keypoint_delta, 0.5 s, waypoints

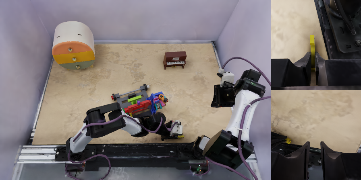R 387 784 361, -18 90 39, 98 14 12, 22. L 222 948 249, 91 38 -15, -15 -1 -99, 7. Camera 966, 0 87 49, 100 0 0

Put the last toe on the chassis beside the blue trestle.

R501499501504501499495500498 L491456502501501507499500493
